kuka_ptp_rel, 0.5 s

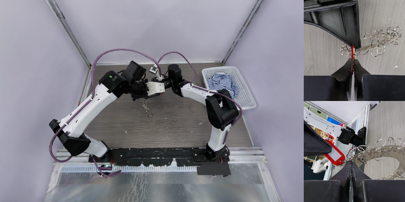R joints 30 110 74 21 -76 40, 280 58 223, -30 95 -5, 56 13 -82, 2. L joints -43 87 98 -68 5 44, 261 74 268, 33 -44 -83, -94 -10 -32, 3. Camera -112 15 856, 49 2 -87, 0 -100 -3

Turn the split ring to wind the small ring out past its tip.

R: PTP_REL {A1 0.00, A2 0.04, A3 -0.08, A4 0.10, A5 0.00, A6 0.00}
R: GRIP(0.0)
L: PTP_REL {A1 -0.07, A2 0.06, A3 -0.01, A4 -0.03, A5 -0.21, A6 0.05}
L: GRIP(0.0)
